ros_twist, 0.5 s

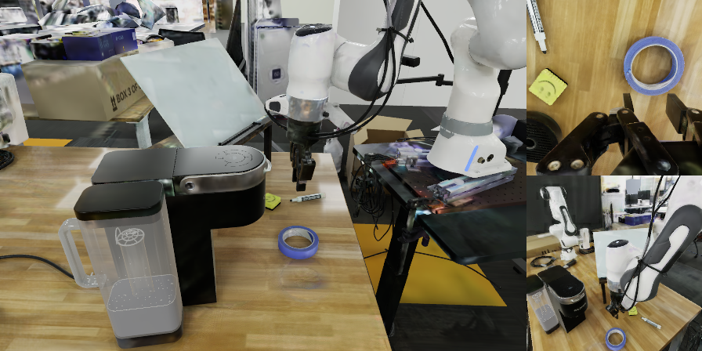R 496 101 171, 2 -2 -100, 2 100 -2, 39. Camera 703 781 590, -15 -86 -49, -99 17 1

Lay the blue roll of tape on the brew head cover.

twist: {linear: {x: 0.003, y: -0.006, z: -0.087}, angular: {x: 0.02, y: 0.02, z: 0.00}}
gripper: {position: 0.042}
